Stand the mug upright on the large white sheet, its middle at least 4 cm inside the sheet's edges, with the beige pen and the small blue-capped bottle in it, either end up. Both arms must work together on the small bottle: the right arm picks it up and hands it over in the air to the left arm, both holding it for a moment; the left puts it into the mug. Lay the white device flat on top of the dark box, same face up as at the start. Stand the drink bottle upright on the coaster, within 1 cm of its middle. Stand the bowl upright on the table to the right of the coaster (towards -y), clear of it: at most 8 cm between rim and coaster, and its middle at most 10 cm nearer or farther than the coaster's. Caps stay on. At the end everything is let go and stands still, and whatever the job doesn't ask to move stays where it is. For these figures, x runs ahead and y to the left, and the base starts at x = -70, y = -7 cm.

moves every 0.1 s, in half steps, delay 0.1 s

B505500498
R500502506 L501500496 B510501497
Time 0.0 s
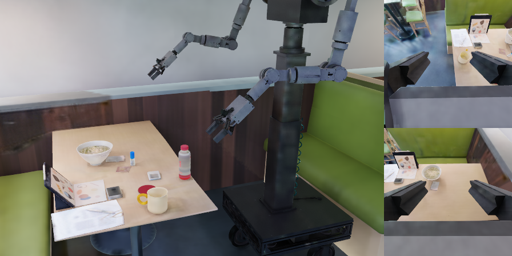C520 R432620805429567478468497595076e564574852 L517635590430568480470498595075e652576629 E500554

R500502506 L501500496 B515501496
R501502504 B518502495
R499502504 B520502494
R499502504 B520503494
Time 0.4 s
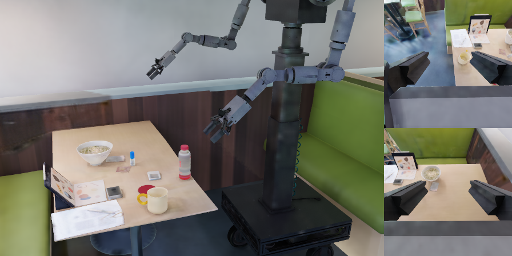C520 R430620805429567479469497595076e562574851 L513635590430568480471498596075e649576628 E500554

B520503494
B520503494
B520503494
B520502494
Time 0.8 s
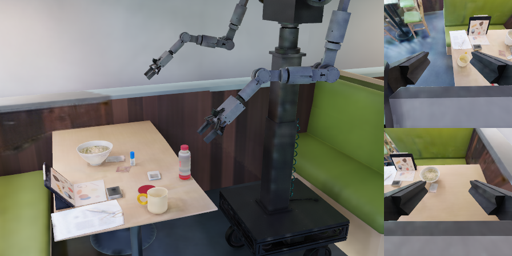C520 R426620806429567480470497595076e558574850 L507635590430568481472498596075e643576626 E500554

B520502494
B520502494
B520503494
B520503494
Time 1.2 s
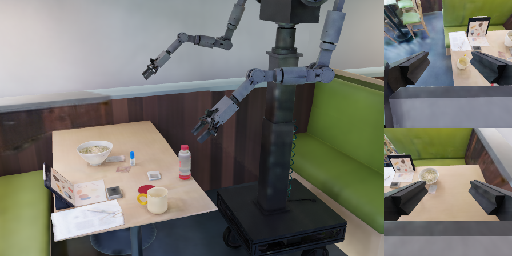C520 R422620806429567480471497596076e555574849 L501635590429568481473498596075e637576624 E500554

B520503494
B520503494
B519503494
B519503494
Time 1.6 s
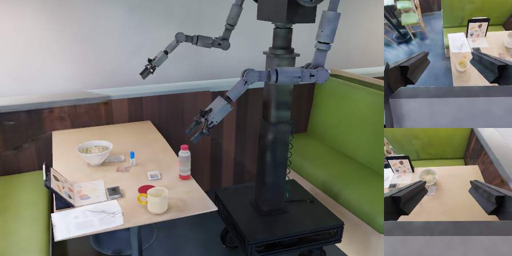C520 R418620807428567481472497596076e551574848 L495635589429568482474498597075e631576622 E500554

B519503494
B520503494
B520503494
B520503494
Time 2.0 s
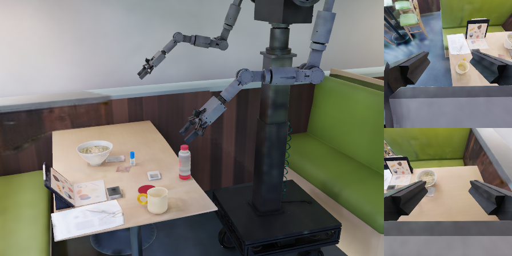C520 R415620807428567482473497596076e549574847 L489635589429568483475498597075e626576621 E500554

B520503494
B520503494
B520502494
B520502494
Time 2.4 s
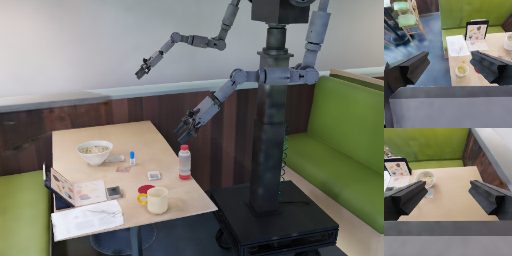C520 R410620808428567483474497597076e545574846 L482635589429568484476498597075e619576619 E500554

B520502494
B520503494
B520503494
B520503494
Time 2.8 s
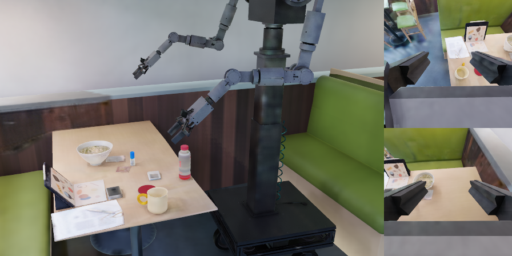C520 R407620808428567483475497597076e542574846 L477635589429568484477498597075e614576617 E500554

B520503494
B519503494
B519503494
B519503494
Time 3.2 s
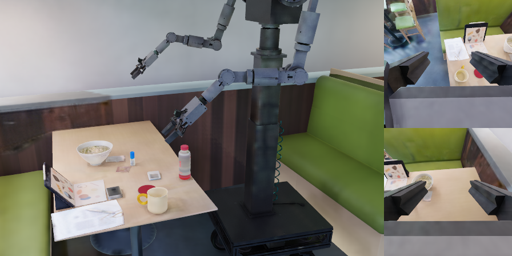C520 R403620809428567484476497597076e538574845 L470635589428568485478498598075e607576616 E500554

B520502494
B520502494
B520502494
B520502494
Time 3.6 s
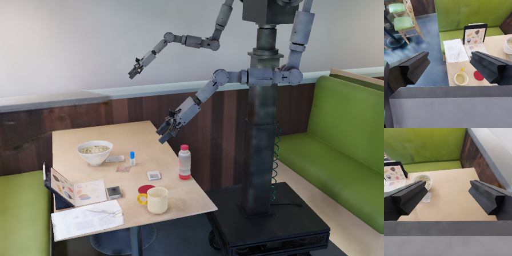C520 R399620810427567485477497597076e535574844 L464635589428568486479498598075e602576614 E500554

B520502494
B520502494
B520502494
B520502494
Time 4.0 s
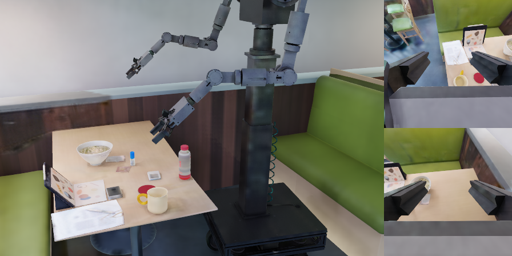C520 R395620811427567486478497598076e531574843 L457635589428568487480498598075e596576613 E500554

B520502494
B520502494
B520502494
B520502494
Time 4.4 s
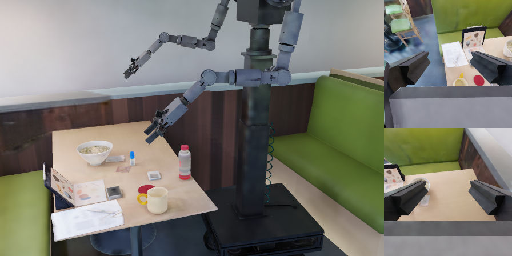C520 R391620811427567487480497598076e527574843 L451635589428568488482498598075e590576611 E500554

B519502494
B519502494
B519502494
B520502494
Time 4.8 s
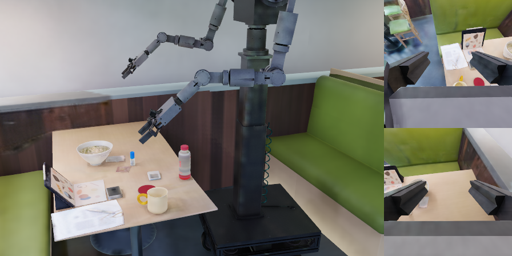C520 R388620812427567487481497598076e524574842 L445635589428568488483498598075e584576610 E500554

B520501494
B520501494
B520501494
B520501494
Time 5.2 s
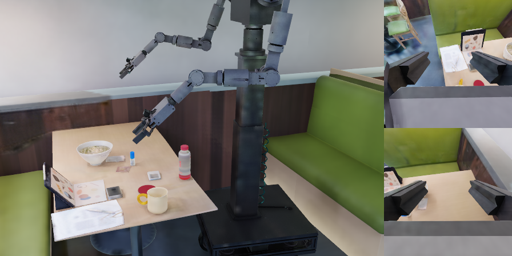C520 R384620813427567488482497598076e521574841 L440635589428568489484498599075e579576609 E500554

B520501494
B520501494
B520501494
B520501494
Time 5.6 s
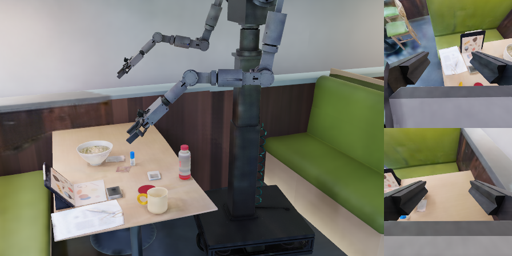C520 R381620814427567489483497598076e518574841 L433635589428568490485498599075e573576607 E500554

B520501494
B520500494
B520500494
B520500494
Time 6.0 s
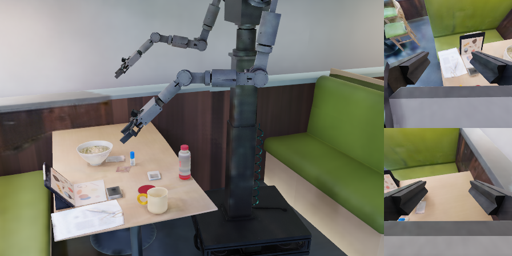C520 R377620815427567490484497599076e514574840 L427635590428568491486498599075e567576606 E500554

B520501494
B520501494
B520501494
B520501494
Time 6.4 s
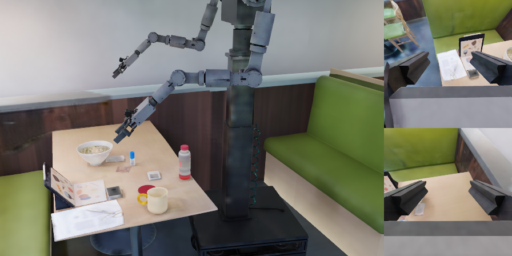C520 R373620816427567491485497599076e510574840 L420635590427568492487498599075e560576605 E500554

B520501494
B520501494
B520501493
B520500493
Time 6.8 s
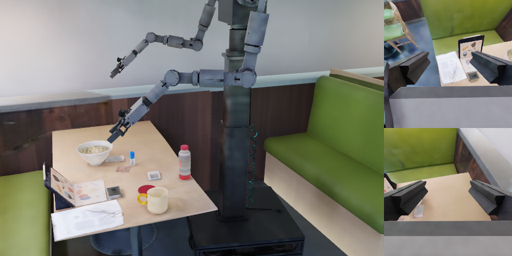C520 R369620817426567491486497599076e507574839 L414635591427568492488498599075e554576604 E500554

B520500494
B520500494
B520501494
B520501494
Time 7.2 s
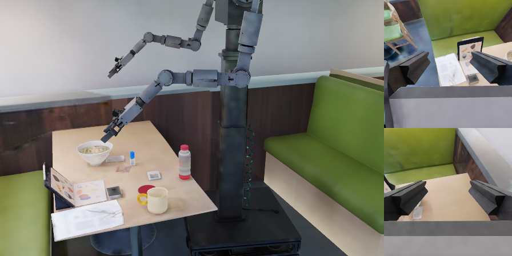C520 R365620818426567492487497599076e503574839 L408635592427568493489498599075e548576603 E500554

B520501494
B520501494
B520501494
B520501494
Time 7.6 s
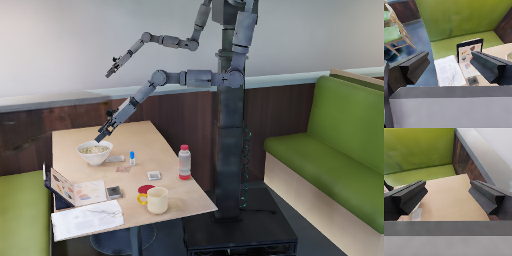C520 R362620819426567493488497599076e500574838 L402635592427568494490498600075e542576602 E500554

B520501494
B520501494
B520500494
B515500496
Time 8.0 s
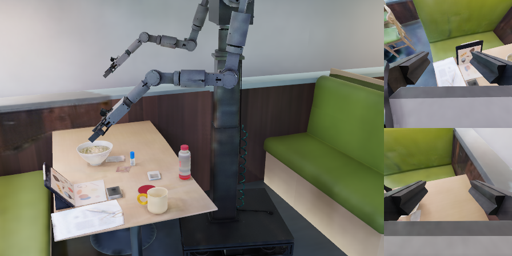C520 R358620820426567494489497599076e497574838 L396635593427568495491498600075e536576602 E500554

B511500497
B506499498
hold
hold
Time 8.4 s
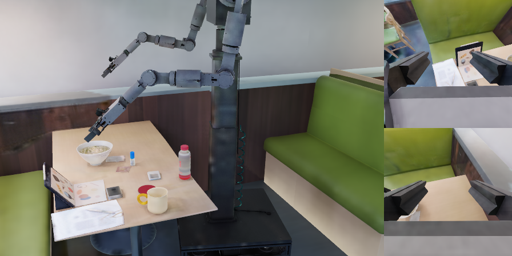C520 R356620821426567494490497599076e495574838 L392635593427568495492498600075e532576601 E500554

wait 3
R501504494e500500500
R499512474500496502500e500500498
R496526443500492504500e500502496
R496536415500490504500e499502494
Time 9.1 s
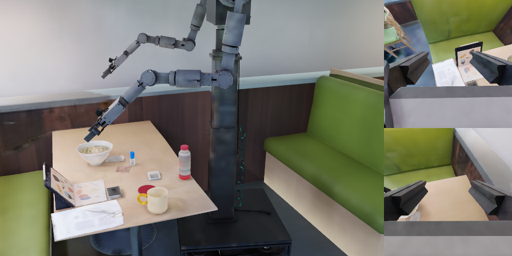C520 R356622818426567493488497599076e495574838 L392635594427568495492498600075e532576601 E500554

R502546394499486506500e497502494
R510556374499482508500e499502492
R522564361497480510500e499502492
R538574355497476510500e497502492
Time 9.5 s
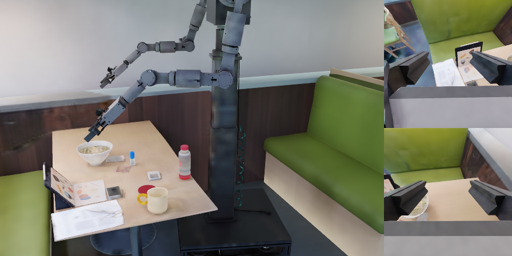C520 R357633794424563484478497597076e494575837 L392635594427568495492498600075e532576601 E500554

R555578353499472510500e497502494
R571580354497470510500e495502493
R588582364497468510500e494502495
R598582383497466508500e492502497
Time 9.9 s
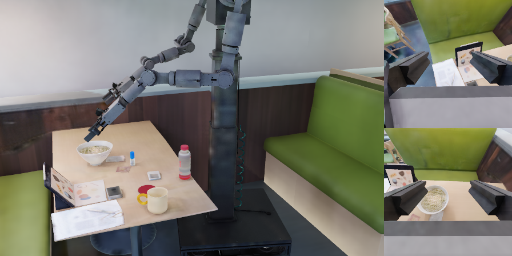C520 R370650763424556467459498591076e493575835 L392635594427568495492498600075e532576601 E500554

R608582402497464506500e492500499
R612576423495466506500e492500499
R615570439496464504500e492500499
R606564460496468500500e490500501
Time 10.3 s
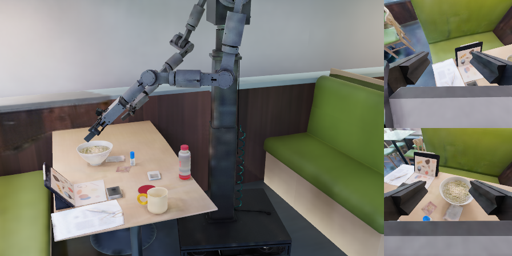C520 R394668743434552446436498577076e492575835 L392635594427568495492498600075e532576601 E500554

R597556477500468502500e490500499
R583546490498474500500e492500501
R567534497498478500500e492500501
R548524501500484498500e494500499
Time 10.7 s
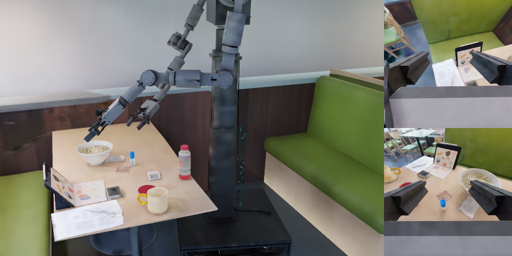C520 R412679738445551434422499563076e490575835 L392635594427568495492498600075e532576601 E500554

R526514501500492498500e498500500
R510506501e498500498
hold
hold
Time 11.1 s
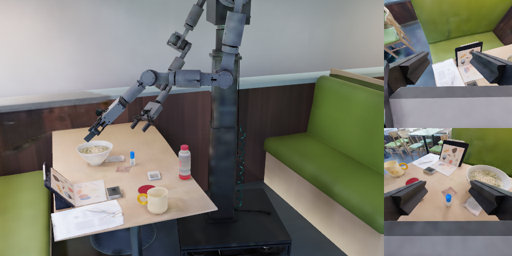C520 R419682739451552430418500557076e489575835 L392635594427568495492498600075e532576601 E500554

hold
hold
R498512500 L506508501500500500467
R500524500 L514516503500500500467
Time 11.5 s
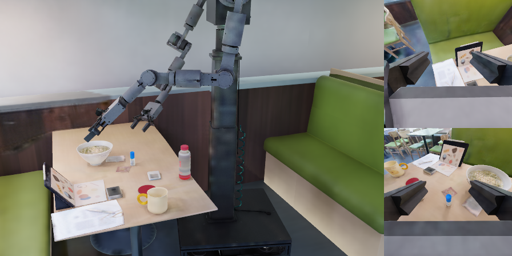C520 R419682739451552430418500557076e489575835 L392635594427568495492498600075e532576601 E500554

R500528500 L516520506500500500475
R500524496 L516522504500500500494
R500528500 L514520505500500500505e515510487
R500528500 L516518506e514520481
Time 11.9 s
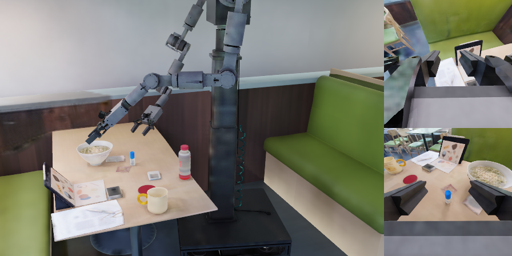C520 R419689739451552430418500557076e488575822 L394639595427568496492498600039e535577603 E500554

R498524496 L514520503
R500526500 L514520501
R499522490e502536522 L514520505
R498530498e504544539 L516524506
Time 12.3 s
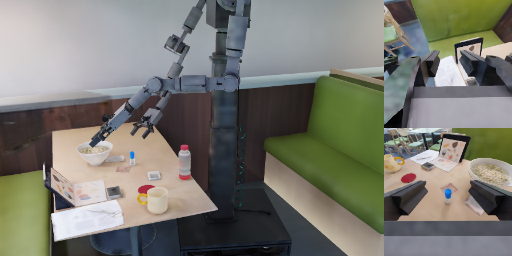C520 R418693738451551429418500557076e486578816 L397642596427568495492498600039e538580601 E500554

R500530502 L516524506e516530485
R500532502 L516524504e514528481
R500532504e499530490 L516522502
R500526500e497524486 L514520503
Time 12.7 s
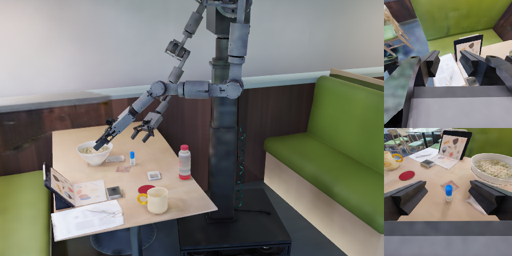C520 R419699738451551429418501557076e487585821 L400646597427568496492498600039e541586599 E500554

R500526500 L512520505
R498528500 L514522503
R498530500 L516522504e514528485
R500530500 L516522506e514528483
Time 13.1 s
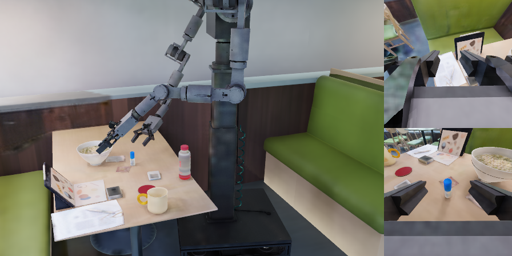C520 R418705738451551429418500557076e487591820 L403650598427568496492498600039e544592599 E500554

R500530500e497528490 L516524504
R500530502e496524483 L514522501
R498522496 L512518503
R500516498 L508514503
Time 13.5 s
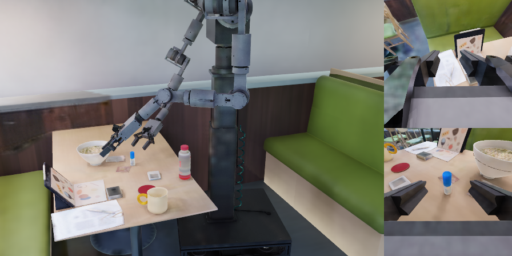C520 R418711739451552430418500557076e487596819 L406654598427568495492498600039e546596597 E500554

R500514500 L508512503e505512486
R500516500500498502500 L508512503e506514482
R500520502e497518490 L510514501
R500516498 L508512501
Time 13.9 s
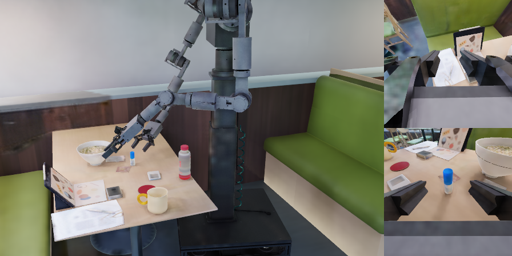C520 R418713738451551429418500557076e487599819 L408656600427568496492498600039e548599596 E500554

R500514498 L508512503
R498512496e499508490 L506510503
R498514500e500512498 L506510503
R500512500 L506508503e503506486
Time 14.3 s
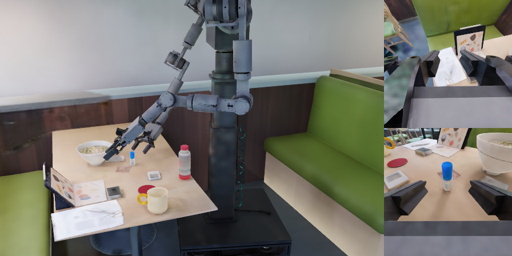C520 R418717739451551429417499556076e486601815 L409658599427568495492498600039e549602596 E500554

R500510500 L506508501e504500484
R500508500 L504508500
R500508500 L504508500
R500508500 L504508500
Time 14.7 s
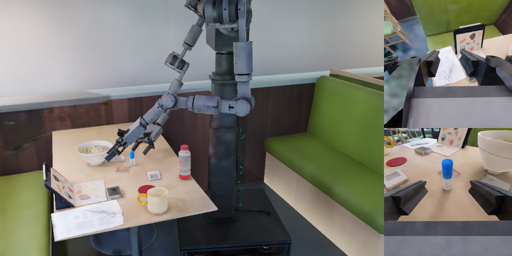C520 R418718739451551429417499556076e486603814 L410660600427568496492498600039e550603594 E500554

R500508500 L504506500
R500510500 L504506500
R498508500 L504506502
R500508500 L504506502
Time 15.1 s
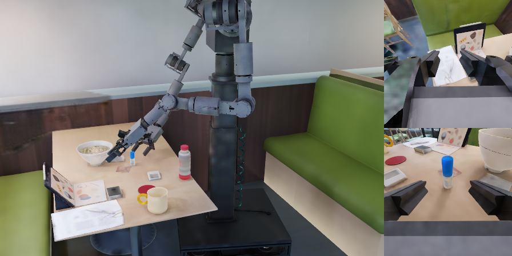C520 R418720739451551429417499556076e486604814 L411661600427568495492498600039e550604594 E500554

R500508500 L504508500e501502488
R498508498 L504506500e501504486
R500508500 L504506500
R500508500 L502506500
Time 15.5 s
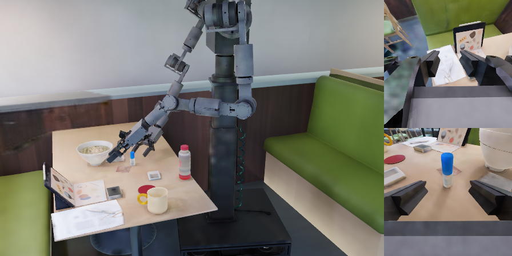C520 R418721739451551429417499556076e486606814 L412662601427568496492498600039e551605593 E500554

R500504500
hold
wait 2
R495506491
R489512485
